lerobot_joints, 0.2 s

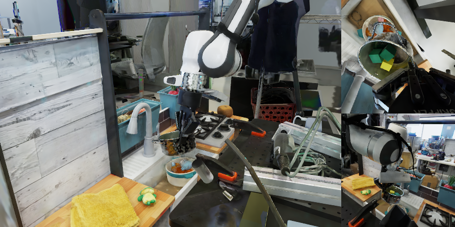R joints -46 47 31 -128 -33 164 -47, 503 -26 230, 2 24 -97, -83 55 12, 6. Camera 80 676 646, 52 -77 -37, -83 -56 0
{"j1.pos": -46.3, "j2.pos": 46.6, "j3.pos": 30.8, "j4.pos": -128.3, "j5.pos": -32.7, "j6.pos": 163.9, "j7.pos": -46.9, "grip.pos": 7}

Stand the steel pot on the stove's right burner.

{"j1.pos": -50.0, "j2.pos": 43.6, "j3.pos": 29.5, "j4.pos": -131.5, "j5.pos": -35.6, "j6.pos": 169.1, "j7.pos": -50.6, "grip.pos": 0}
